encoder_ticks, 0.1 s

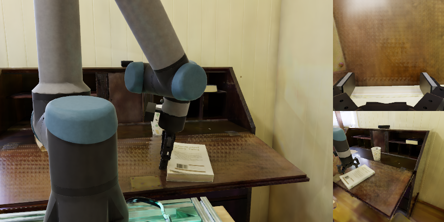R joints -247 -90 148 -143 -77 -147, 288 -189 -11, 17 17 -97, 97 -19 14, 85. Camera -480 -62 280, 97 -17 -18, -18 -98 0
-759,1027,3727,425,1171,375,85

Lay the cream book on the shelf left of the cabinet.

-785,1033,3724,436,1167,336,85
